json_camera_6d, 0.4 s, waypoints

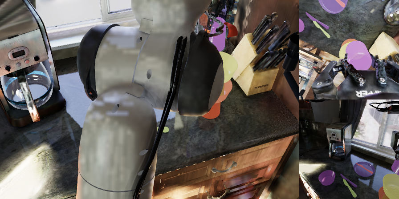R 189 -207 947, 0 70 72, 68 -52 51, 63. Camera 860, 0 -69 -72
{"arm": {"position": [0.189, -0.207, 0.947], "rotation": [-0.730, -0.487, 0.479, 0.684, -0.524, 0.508], "gripper": 0.063}}

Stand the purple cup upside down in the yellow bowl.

{"arm": {"position": [0.199, -0.188, 0.939], "rotation": [-0.729, -0.488, 0.480, 0.685, -0.522, 0.508], "gripper": 0.023}}
